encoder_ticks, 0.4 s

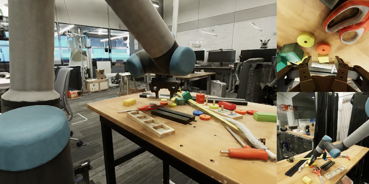R joints -186 -83 127 -160 -66 139, 539 181 45, 42 36 -83, -65 76 0, 51. Camera -15 -306 218, 62 76 -21, 77 -64 -2
-65,1107,3497,231,1292,3634,51

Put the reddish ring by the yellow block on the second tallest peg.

-65,1130,3511,194,1292,3634,51
